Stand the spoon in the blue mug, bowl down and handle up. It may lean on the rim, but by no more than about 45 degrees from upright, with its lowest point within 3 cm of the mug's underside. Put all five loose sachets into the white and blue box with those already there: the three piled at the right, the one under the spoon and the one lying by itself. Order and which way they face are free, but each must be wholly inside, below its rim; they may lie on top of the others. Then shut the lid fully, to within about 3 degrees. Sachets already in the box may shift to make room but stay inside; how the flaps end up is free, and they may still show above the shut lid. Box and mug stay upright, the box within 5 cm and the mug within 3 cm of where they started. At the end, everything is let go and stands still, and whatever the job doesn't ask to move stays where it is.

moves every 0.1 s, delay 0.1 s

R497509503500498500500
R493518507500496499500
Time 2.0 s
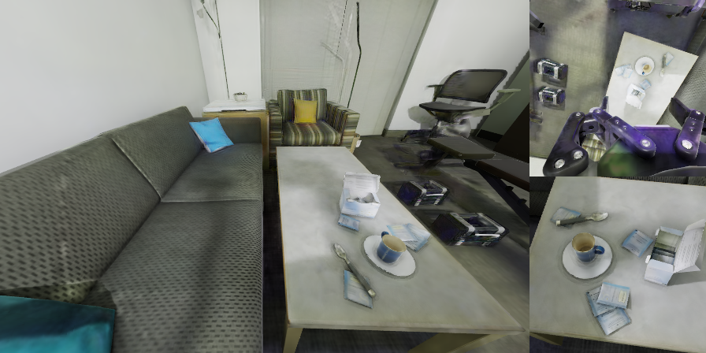C532 R639454303502599513403505476087e634378176

R485541515500490498500
R477560523499484497500
R472576528498478496500
R471584531498474495500
R472586534497470495500
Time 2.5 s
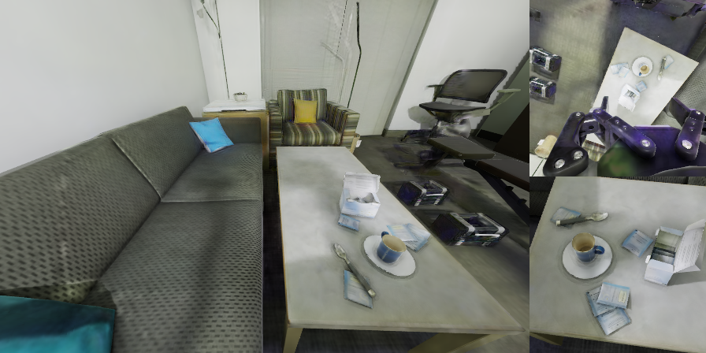C532 R630474309502599513409507459087e633376187

R474586535497467494500
R475585536497464493500
R475586537498463493500
R474586537498461493500
R473586539498460493500
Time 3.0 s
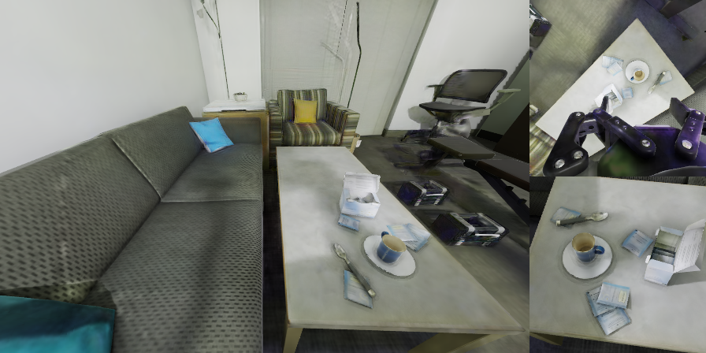C532 R619505319503599512436511424087e628375215

R472585542497459493500
R471586544497458493500
R470587545497458493500
R468589545498457493500
R468590545498458494500
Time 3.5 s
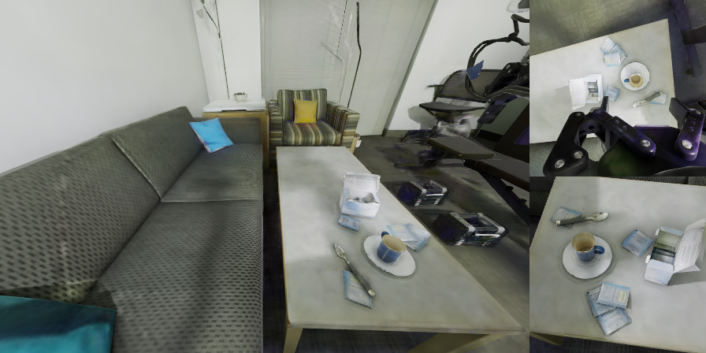C532 R608535329506599510483511402087e617387246

R469591545498457494500
R470591545498458494500
R471590546499458494500
R470590547499460495500
R469591547499461495500
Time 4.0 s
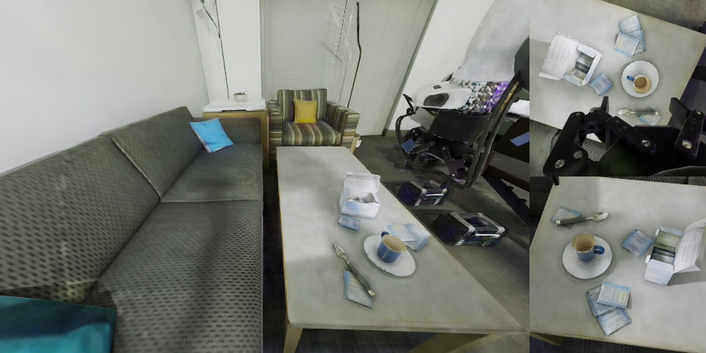C532 R597566340509599510535506407087e608411269

R468591548499463496500
R467592548500464496500
R467592547500467496500
R468592547500470496500
R472586543500474496500
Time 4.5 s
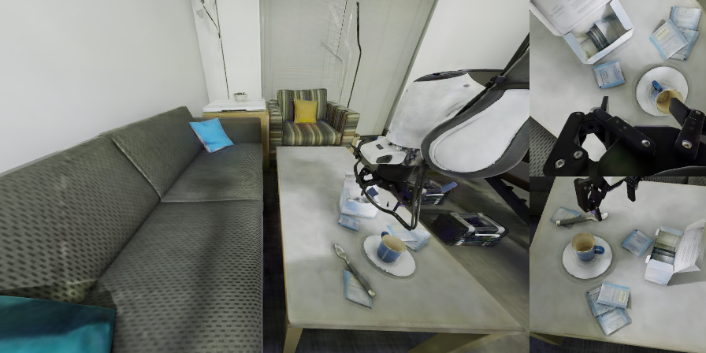C532 R585597351510599512572502430087e604441280

R476579540500478497500
R485562533500485498500
R492547527501490499500
R497528521501494499500
R499514517501496500500
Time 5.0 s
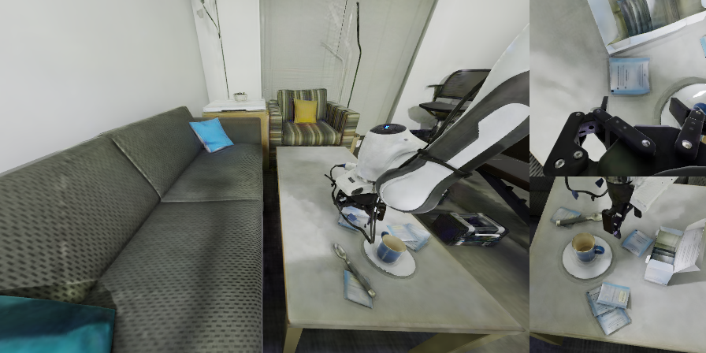C532 R579619357510599513584499445087e603466281

R499505514
R499501511
R500500509
R500500506
R500501505
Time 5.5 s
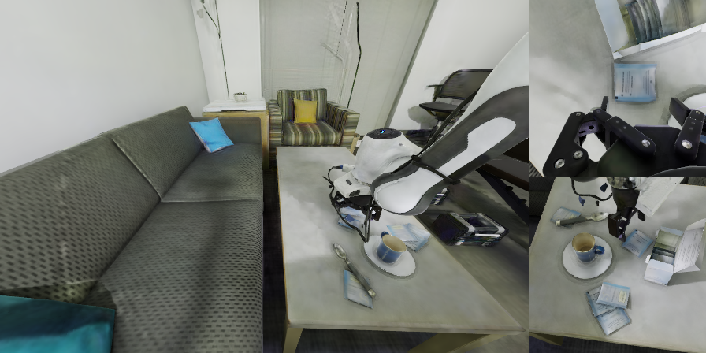C532 R579620360509599514584499446087e604471281

R500502503
hold
hold
hold
hold
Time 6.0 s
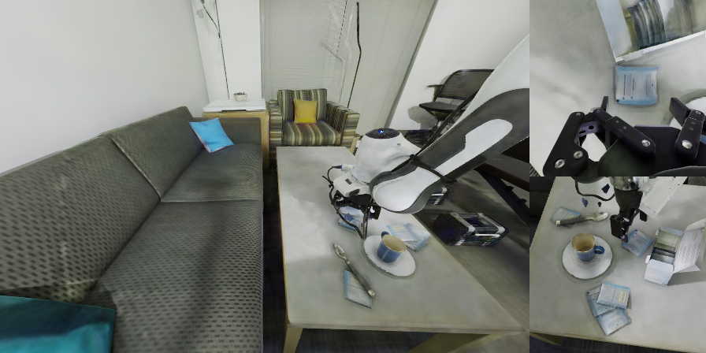C532 R579621361509599514585500447087e605473281

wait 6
R501507498
R502515497500499499500
R502523496
R502529497501498499500
R501528499
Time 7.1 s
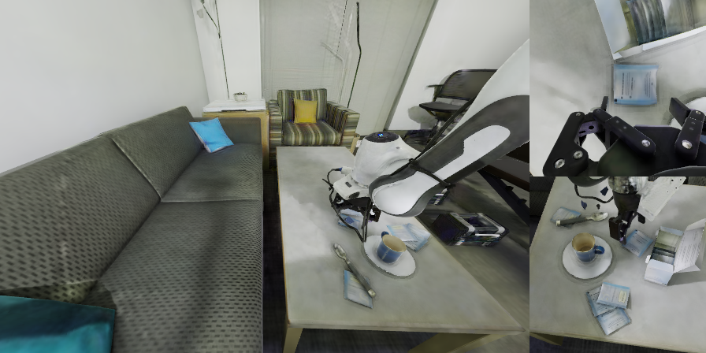C532 R580625359510599513585499448087e605476280

R500524502
R499516504
R498509505
R498504505
R498502504
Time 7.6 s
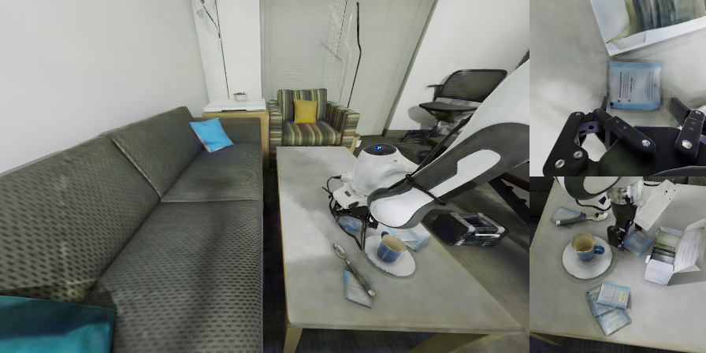C532 R580630359510599514586499448087e606482278

R498502503
R498502502
R498503501
R499502500
hold
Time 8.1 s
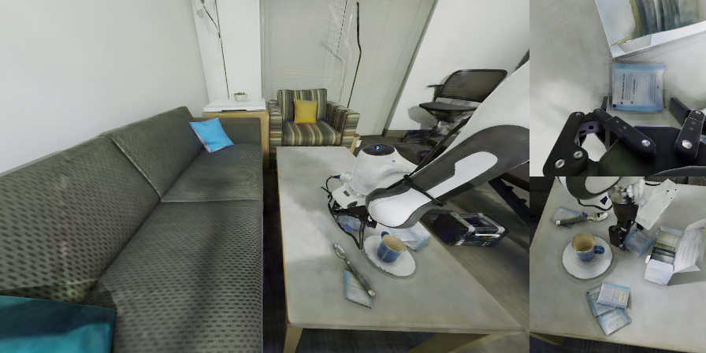C532 R580631360510598514586499449087e606484277

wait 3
R501501500
R501504500
R501504500
R501503500
R501502500
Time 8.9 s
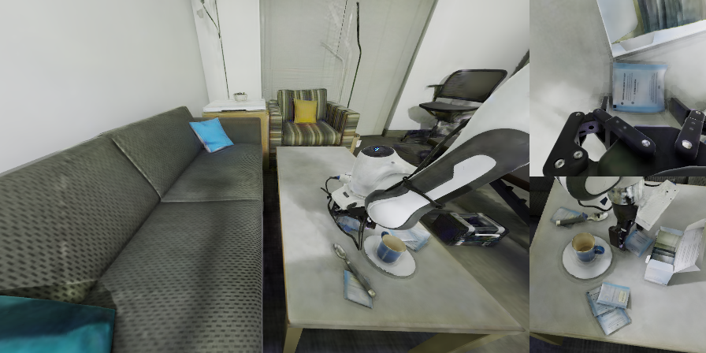C532 R580632360510598515586499449087e606485277

hold
R500500501499500501473
R500500501499500501473
R500500500499500501475
R500501499500501501486
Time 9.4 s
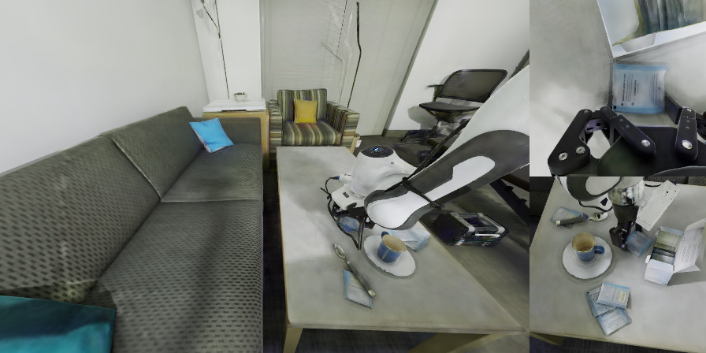C532 R580631361510598515586499449072e606485277

R500502497499501501489
R500502498499501501489
R500502498499501501489
R500502498
R500502498
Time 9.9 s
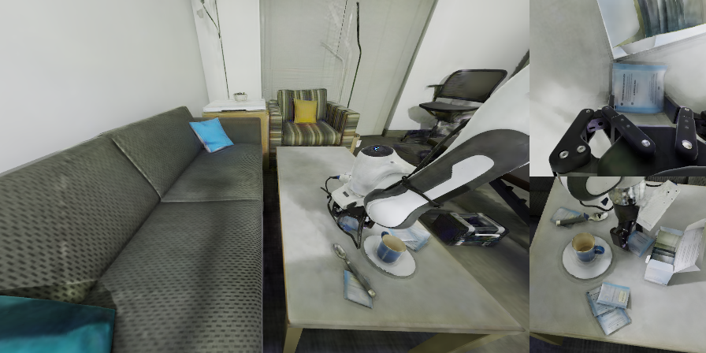C532 R580631360510598514586499449071e606485277

R500502498
R500502498
R500502498
R500502498
R500502498
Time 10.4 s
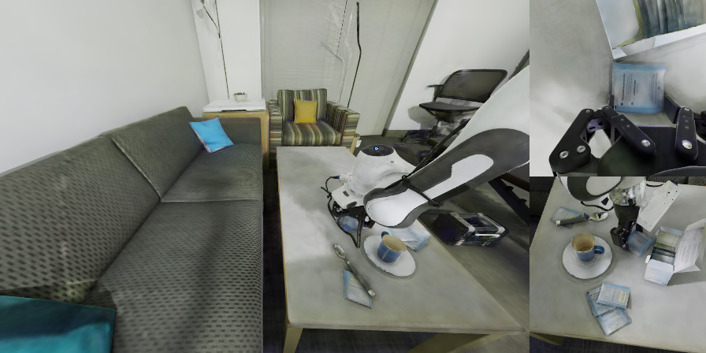C532 R580631360510599514586499448071e606483278

R500502498
R500502498
R500502498
R500502498
R500502498
R500502498
R500501498
R500502498
R500501498
R500501498
R500492498
R500483498
R500460498
R500438498
R500411500
R503391501
R509381503
R515378502
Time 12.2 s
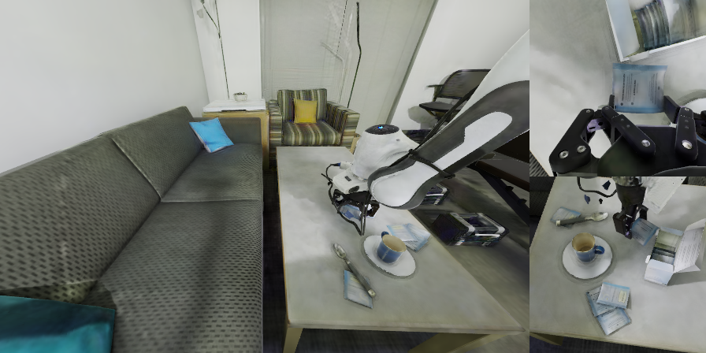C532 R578611364508599514586500449071e606465281

R522390504501513502490
R527403506502523505490
R529421509503535508490
R528435512503541510490
R525447514504545511490
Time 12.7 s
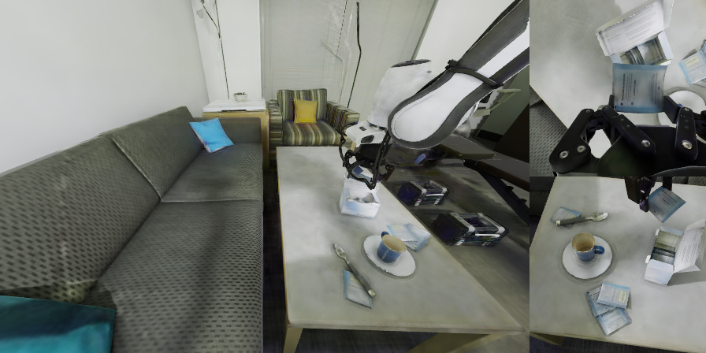C532 R585582372504599516569508429071e611441283

R522453517505547512490
R520460518505547512490
R519463519506548512490
R519468520507548512490
R518472520508548511490
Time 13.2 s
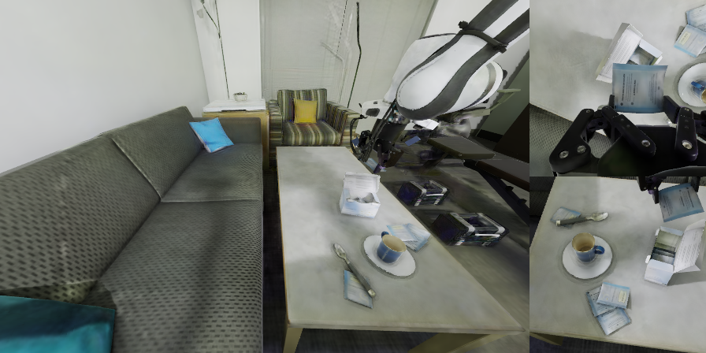C532 R591573380498598518517518403071e614435282

R517478519508548511490
R516481518508548511490
R513487517508548510490
R511492516508548510490
R510499515509548510490
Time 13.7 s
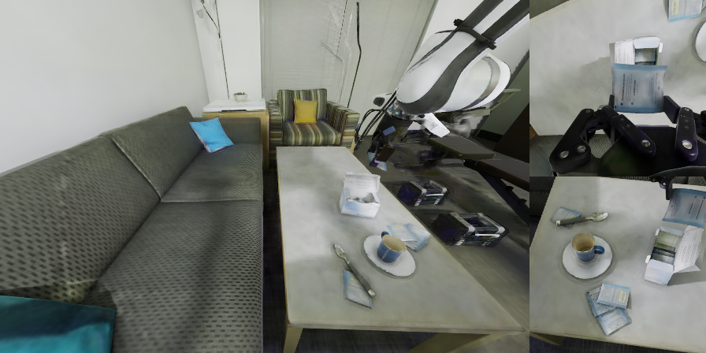C532 R595571385496597525458521412071e612436282

R509503516509549510490
R509509516509549510490
R508512517510548510490
R507518517510548510490
R506523517510548510490
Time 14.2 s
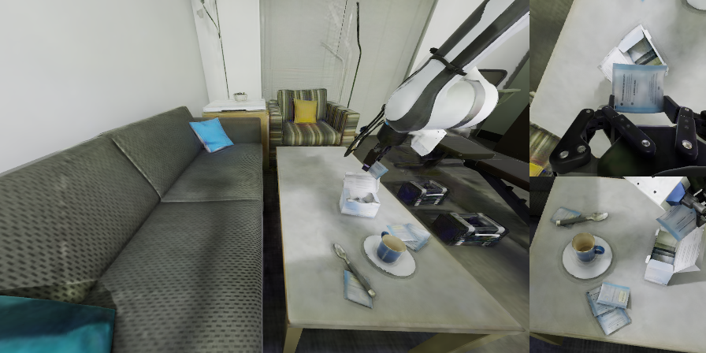C532 R597580385499595531414515452071e605444282

R505529517511548510490
R504533519511548510490
R503534520511544509490
R502534522511540508490
R502524523511530505490
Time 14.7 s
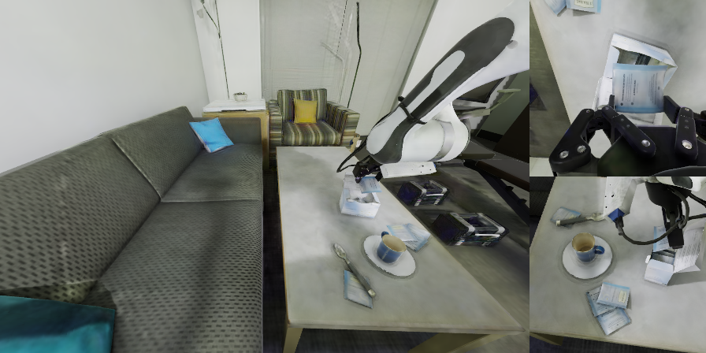C532 R598597384506594533400504507071e597460279

R501515523509522504490
R501501523508514502490
R501490523506508501490
R502482523505505500490
R502481520504504500490
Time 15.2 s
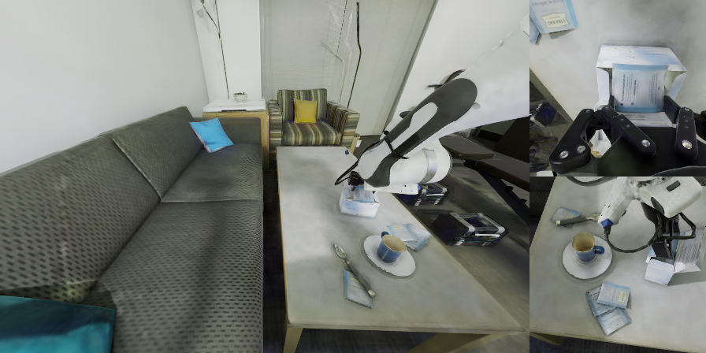C532 R598606385509593537403500523071e595473277

R503481518504504500490
R504482516504503499490
R504484513503502499490
R502489507
R500494502
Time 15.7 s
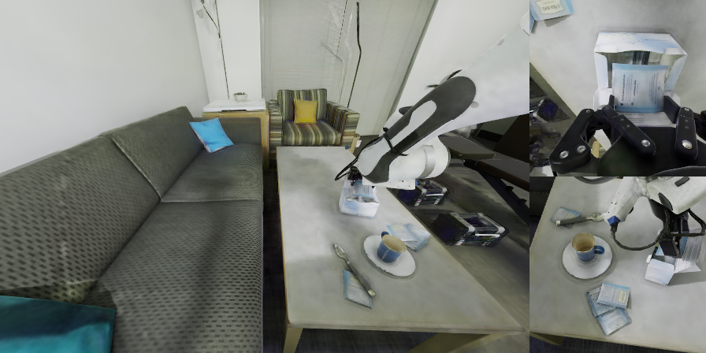C532 R599602390510591540403499526071e595473277

R500497499
R500498498
R501498498
R501499498
R502499498
R502499497
R502499497
R501499498
